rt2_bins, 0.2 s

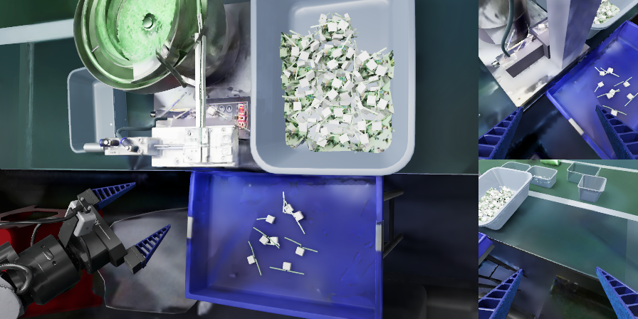R 231 -410 199, 73 32 -60, 39 -92 -2, 103. L 231 309 120, 52 -51 -69, -67 -74 5, 103. Camera 301 -201 856, 2 41 -91, 1 -91 -41

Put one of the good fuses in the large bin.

0 128 128 128 128 128 128 0 118 82 103 137 137 83 0
